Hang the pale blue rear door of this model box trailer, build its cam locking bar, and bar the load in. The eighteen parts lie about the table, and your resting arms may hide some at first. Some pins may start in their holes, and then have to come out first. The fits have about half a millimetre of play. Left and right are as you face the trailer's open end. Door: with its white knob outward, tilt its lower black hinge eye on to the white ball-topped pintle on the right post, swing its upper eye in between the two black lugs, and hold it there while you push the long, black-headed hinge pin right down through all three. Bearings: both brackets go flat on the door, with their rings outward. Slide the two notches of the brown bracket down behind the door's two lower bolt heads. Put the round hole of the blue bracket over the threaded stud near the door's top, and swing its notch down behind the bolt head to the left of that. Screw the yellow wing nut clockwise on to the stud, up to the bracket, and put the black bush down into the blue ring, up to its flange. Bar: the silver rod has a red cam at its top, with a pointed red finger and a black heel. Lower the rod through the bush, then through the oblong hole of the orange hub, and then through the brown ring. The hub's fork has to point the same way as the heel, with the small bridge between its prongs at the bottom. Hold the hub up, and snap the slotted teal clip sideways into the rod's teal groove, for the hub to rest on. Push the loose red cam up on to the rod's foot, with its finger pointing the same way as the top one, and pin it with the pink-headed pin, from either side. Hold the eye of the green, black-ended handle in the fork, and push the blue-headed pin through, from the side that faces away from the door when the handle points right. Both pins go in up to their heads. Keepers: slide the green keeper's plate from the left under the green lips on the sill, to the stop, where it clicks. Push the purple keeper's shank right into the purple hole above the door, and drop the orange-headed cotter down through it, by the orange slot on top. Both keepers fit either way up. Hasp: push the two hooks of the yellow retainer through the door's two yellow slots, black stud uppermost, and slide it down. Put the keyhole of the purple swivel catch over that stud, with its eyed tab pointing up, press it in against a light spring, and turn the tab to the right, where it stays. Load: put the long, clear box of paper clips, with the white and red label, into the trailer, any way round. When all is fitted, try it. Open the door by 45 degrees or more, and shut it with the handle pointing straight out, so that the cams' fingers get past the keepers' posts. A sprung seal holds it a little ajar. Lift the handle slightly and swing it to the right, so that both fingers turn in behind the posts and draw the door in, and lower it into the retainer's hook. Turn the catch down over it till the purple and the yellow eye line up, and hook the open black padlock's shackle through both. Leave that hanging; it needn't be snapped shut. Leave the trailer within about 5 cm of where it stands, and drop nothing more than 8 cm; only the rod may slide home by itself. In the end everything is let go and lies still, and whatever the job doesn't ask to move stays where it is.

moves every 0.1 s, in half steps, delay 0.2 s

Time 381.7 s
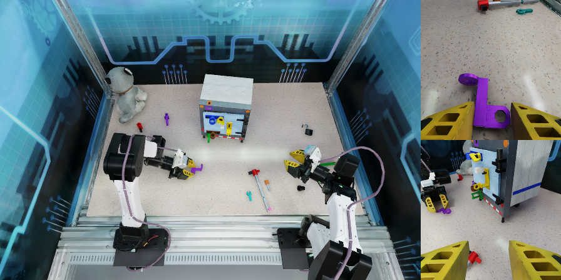C559 R566699351425522563565501576033 L479741356589543488489496401032

L531442510474472534490
L527452512474462534490
L525452517478454531490
L525448520483448525490
L528448524489444521490
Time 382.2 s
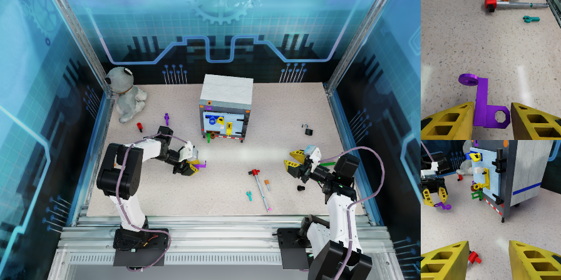C559 R566699351425522563565501576033 L484733356580559490501482402032

L526452524491440513490
L526456526494438508490
L526452530498436500490
L528446534502436494490
L528442538505436486490
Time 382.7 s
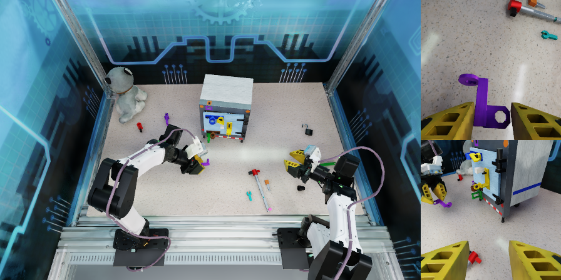C559 R566699351425522563565501576033 L488728355570571503531473409032

L529438540507434480490
L529434540508436473490
L531430542512436469490
L531424542514440463490
L531420542514440459490
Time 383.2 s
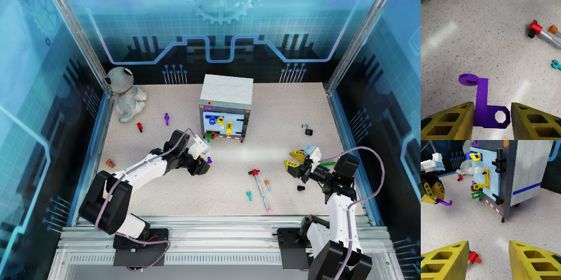C559 R566699351425522563565501576033 L492725355565573521560468426032

L529418542513442453490
L531414542515444449490
L531410540515446445490
L531406540517448443490
L529400540516450439490
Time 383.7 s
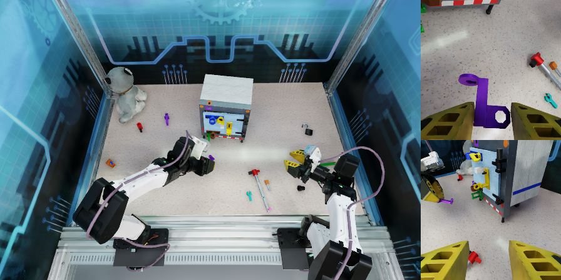C559 R566699351425522563565501576033 L496723355564566538574457449032

L528398538516452435490
L526396536516454433490
L526392534516456431490
L524392533514460427490
L524394531514462427490
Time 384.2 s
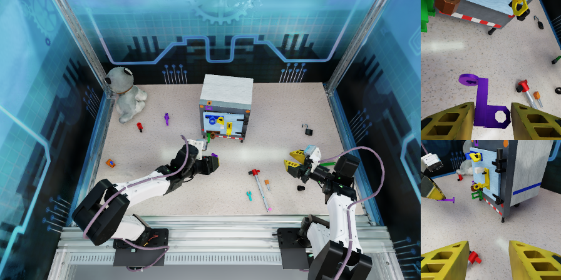C559 R566699351425522563565501576033 L501719357565554553574438472032

L522398527511464425490
L522404525509466425490
L517410523507468425490
L515410521505468424490
L513406519505470422490
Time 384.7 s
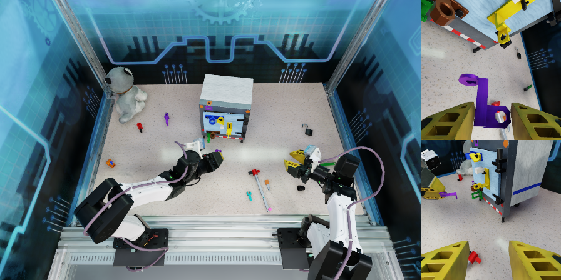C559 R566699351425522563565501576033 L506714359567537564557419487032

L513404517507472421490
L509404515505476420490
L507404514505478420490
L505404512505480418490
L505402510505480418490
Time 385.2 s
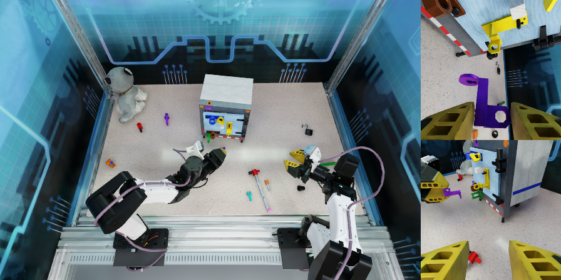C559 R566699351425522563565501576033 L510711361566524571535406499032

L501406524505482424490
L496406534506484432490
L494406540510486439490
L496400540515490447490
L492402541517490457490
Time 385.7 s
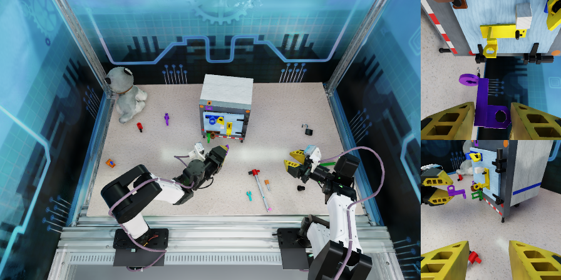C559 R566699351425522563565501576033 L513710363565513575509401508032

L490410537518492463490
L494416530518496467490
L496422526518498471490
L497424524518498471490
L499422522518498473490
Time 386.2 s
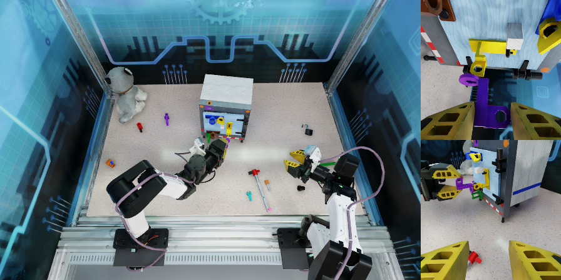C559 R566699351425522563565501576033 L513707370562508578500400509032

L497424520518498473490
L493422520518496473490
L491422521518494473490
L491422521518494473490
L491422521518494473490
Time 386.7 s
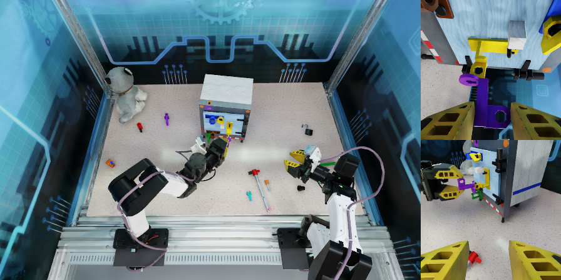C559 R566699351425522563565501576033 L514707370564507576500400510032

L491422521518494473490
L491422519520494475490
L493424516521494477490
L493424514521494477490
L491424515521494477490
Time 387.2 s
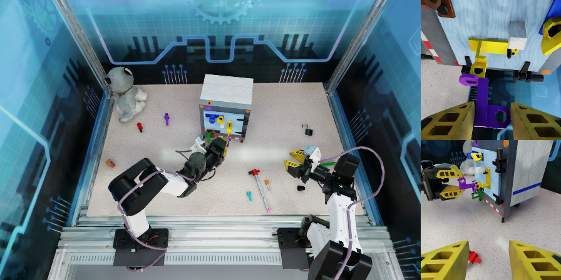C559 R566699351425522563565501576033 L514707371564507576499401511032

L491424515521492477490
L491424515521494477490
L491424517521492477490
L491424515521492477490
L491424515521492477490
L491424517521492477490
L491426515521492479490
L500500500500500500490
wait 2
L498496502
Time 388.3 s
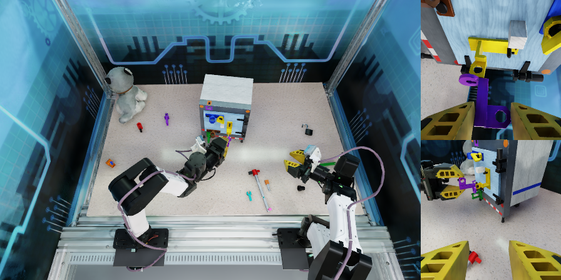C559 R566699351425522563565501576033 L514707370565507576498401511032

L496494502
L496492502
L494492494
L493490486
L493482478504496496490
L490474473507494492490
L486460475511490487490
L481442477517486481490
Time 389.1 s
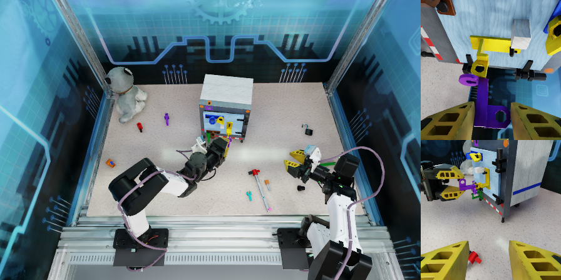C559 R566699351425522563565501576033 L515707370564508576499401512032

L485428485521488477490
L484422495520490475490
L488430501517494479490
L490434505517496481490
L494434506515498483490
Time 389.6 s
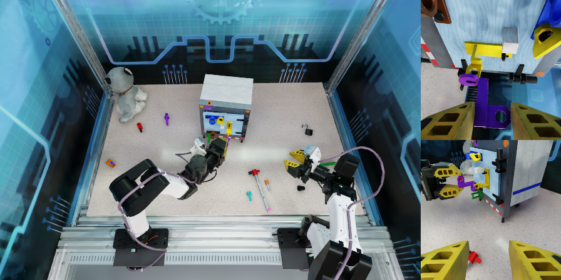C559 R566699351425522563565501576033 L513705370560504580496400509032

L497432510515498483490
L497430516515498483490
L497430520515498483490
L495434518515498483490
L497434516515498483490
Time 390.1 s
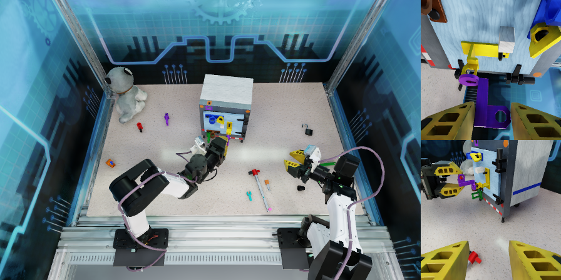C559 R566699351425522563565501576033 L514705371560504580495400508032

L495434516515496483490
L493434516515496483490
L493434516515496483490
L493434516515496483490
L493434516515496483490
L493434516515496483490
L493434516515496485490
L493434516517496485490
L493434516517496485490
L493434516517494485490
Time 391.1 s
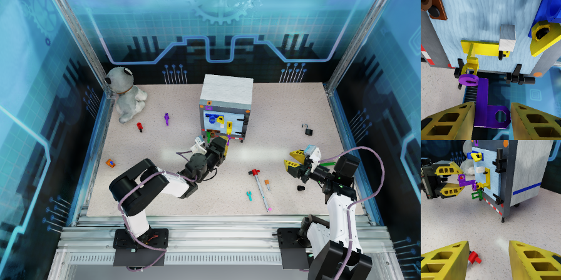C559 R566699351425522563565501576033 L514705371561504579495401509032

L493434516517494485490
L493434516517494485490
L500500500500500500490
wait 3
L497496490
L497496480
L496494470
L494492462
L492478460506496496490
L492464462509494491490
L496450462513494487490
L496434464517494483490
L494434470517496483490
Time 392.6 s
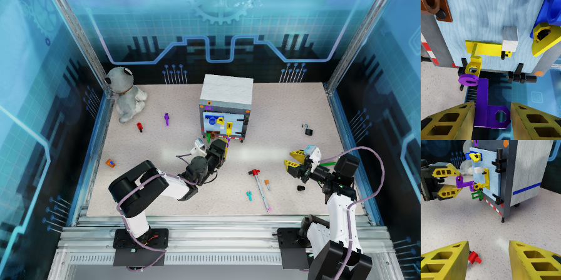C559 R566699351425522563565501576033 L514705369558505582495401509032

L492442474515500485490
L493452476511502489490
L495456476511504491490
L494458474511504491490
L497462476509504491490
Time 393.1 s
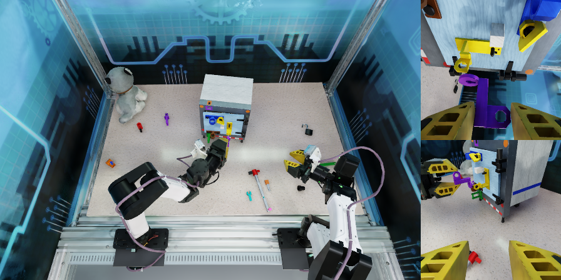C559 R566699351425522563565501576033 L514702368555500584492401506032

L497468478510504493490
L501478486508502496490
L500492492
hold
L500504498
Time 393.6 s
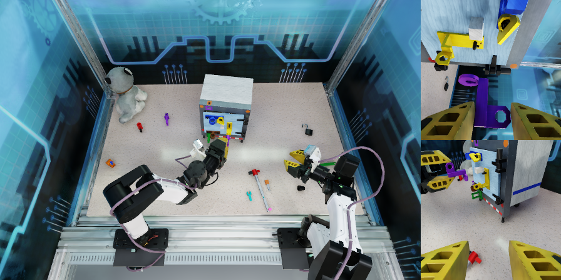C559 R566699351425522563565501576033 L513696365556494583488401501032

L500506500
L500504500
L500504500
L502504500
L500504500
L502504500
L500504502
L500504502
L501504512
L499504522
L502506530
L506506536500504500490
L510506539
L514504535502506500490
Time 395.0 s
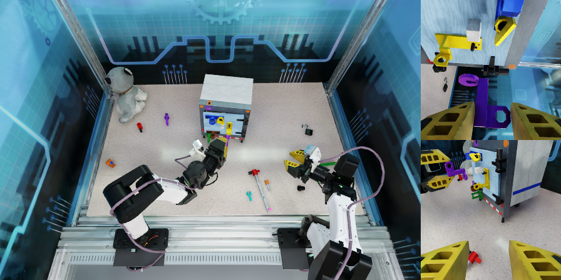C559 R566699351425522563565501576033 L512697366555494583488401501032

L516500529502506500490
L516498527502508498490
L514498529502506498490
L514498531502506498490
L514500525
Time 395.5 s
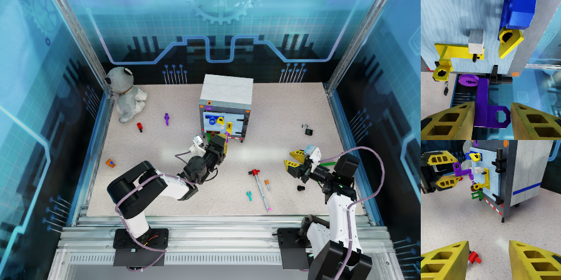C559 R566699351425522563565501576033 L513697370556494583489401501032

L511498517
L511498513
L509500513
L509500513
L509498513
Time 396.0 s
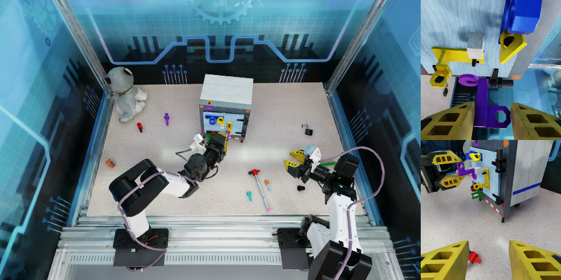C559 R566699351425522563565501576033 L513698372556494582489401501032

L507498512
L504496506
L502498502
hold
hold
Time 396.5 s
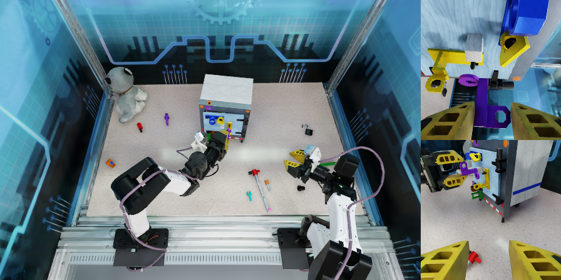C559 R566699351425522563565501576033 L514697374558493581488401500032

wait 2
L500500508
L503498514500502500490
L503500512
L503500510
L505504510
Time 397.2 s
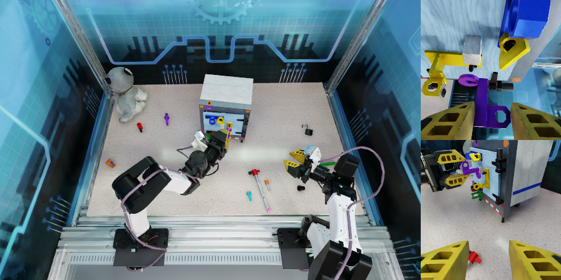C559 R566699351425522563565501576033 L514697375558493581488401500032

L504504508
L502508506
L502510500
L502512500
L502510500
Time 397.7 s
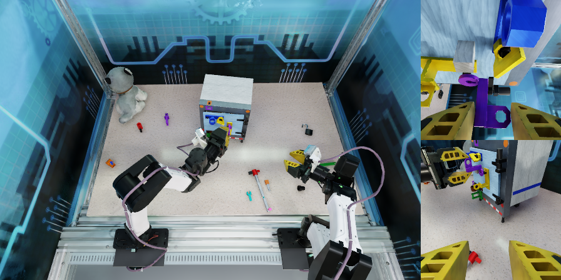C559 R566699351425522563565501576033 L515696377558491581487401499032

L502510500
L500508500
L500508500
L500508500
L500508500
L500508500
L500506500
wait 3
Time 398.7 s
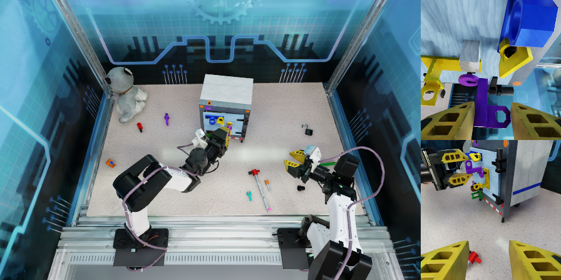C559 R566699351425522563565501576033 L515697377559493581488401500032

hold
L500500506
L501500512502500502490
L501498512
L503498514
L503498516
L503498514
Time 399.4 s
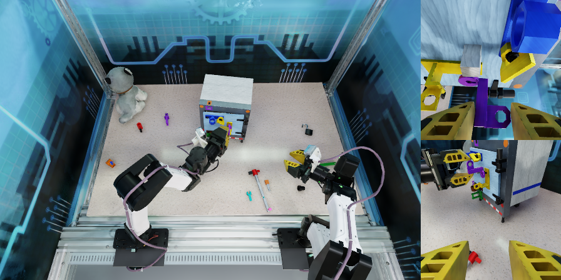C559 R566699351425522563565501576033 L515697378559493581488401500032

L503498510
L502498502
hold
hold
L502500504502504500490
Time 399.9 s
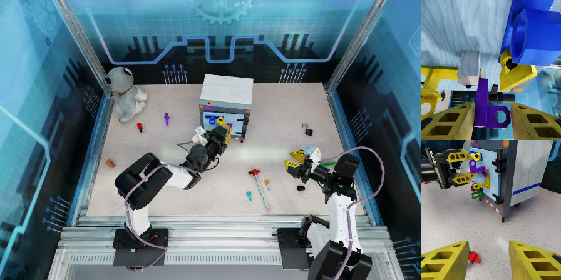C559 R566699351425522563565501576033 L515697380559493581488401500032

L500500508502506500490
L501500510502508502490
L500500508502508502490
L500500506502506500490
L502500504
L502500504
